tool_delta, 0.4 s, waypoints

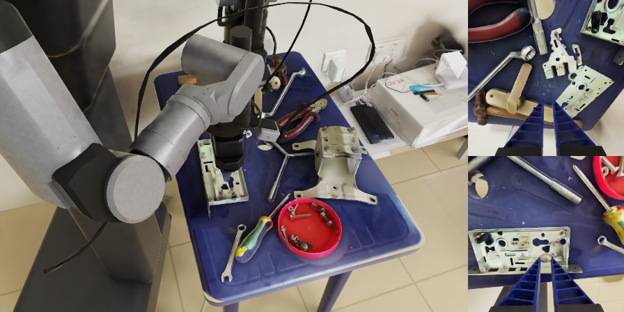R -17 656 490, 6 100 2, 18 1 -98, 18. L 11 627 742, -4 100 8, -90 0 -45, 16. Camera 705, 0 77 64, 100 0 0

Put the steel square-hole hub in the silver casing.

R491489513500499500482 L500500500500500500501
